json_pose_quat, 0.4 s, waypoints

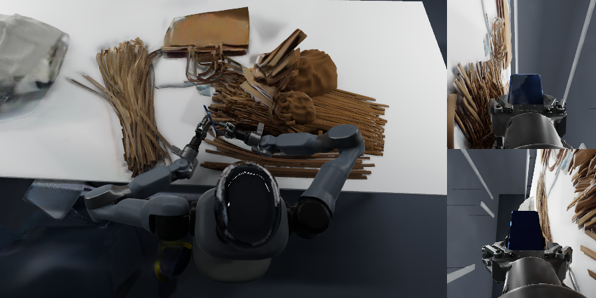R 458 109 179, 34 94 0, 0 0 -100, 99. L 500 134 177, 90 -43 0, 0 0 100, 82. Camera -22 38 1215, 33 2 -95, 1 -100 -2
{"right": {"position": [0.458, 0.109, 0.179], "rotation": [0.697, -0.695, 0.122, -0.125], "gripper": 0.099}, "left": {"position": [0.500, 0.134, 0.177], "rotation": [0.596, 0.598, 0.379, 0.378], "gripper": 0.082}}

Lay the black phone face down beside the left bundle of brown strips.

{"right": {"position": [0.459, 0.114, 0.178], "rotation": [0.698, -0.694, 0.123, -0.125], "gripper": 0.058}, "left": {"gripper": 0.041}}
